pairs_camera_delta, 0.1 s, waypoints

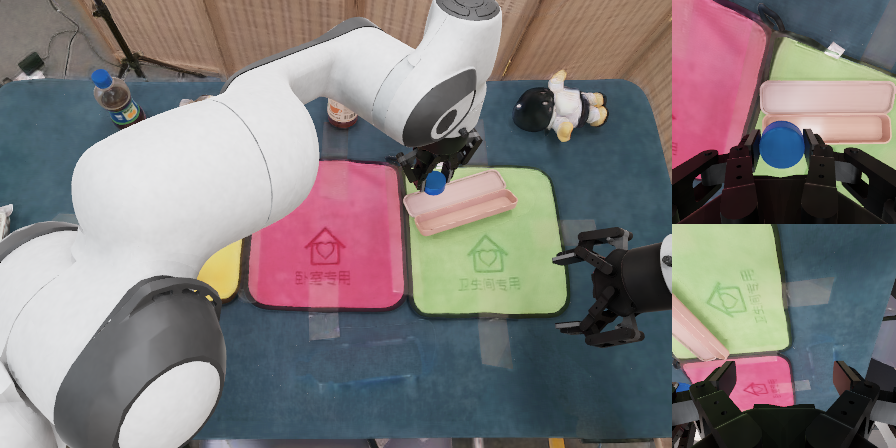R 310 95 644, -45 27 85, -12 93 -35, 85. L 164 -78 786, 7 48 87, 94 -32 10, 37. Camera 836, 1 -36 -93

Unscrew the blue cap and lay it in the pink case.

R: position x=+3 y=+6 z=-6 rotation rx=-0.2 ry=+0.7 rz=-1.4 grip=+1 | L: position x=+15 y=+7 z=+50 rotation rx=+1.1 ry=-2.0 rz=+1.1 grip=-37
